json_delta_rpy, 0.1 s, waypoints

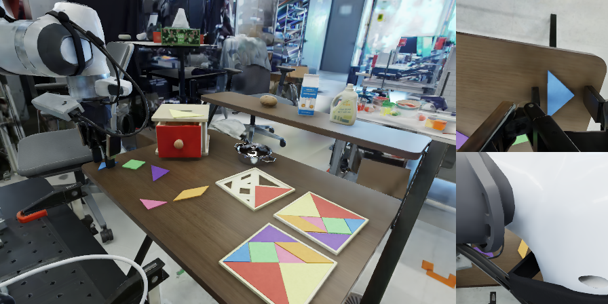R 448 289 13, 0 0 -100, -21 98 0, 52. Camera 249 -348 318, 65 64 -41, 71 -70 4

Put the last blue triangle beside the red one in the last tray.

{"arm": {"position": {"x": 0.4, "y": 0.0, "z": -0.3}, "rotation": {"roll": -0.1, "pitch": 0.1, "yaw": 0.5}, "grip": 0.15}}
